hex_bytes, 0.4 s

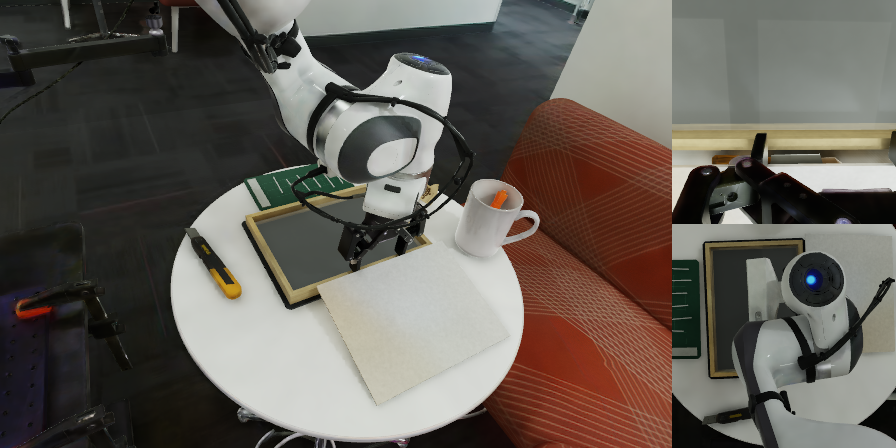R 117 525 488, -1 100 0, 88 1 48, 88. Camera 551, 6 67 74, 100 -9 0

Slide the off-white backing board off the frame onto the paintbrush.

80B7FD7ED800800800000
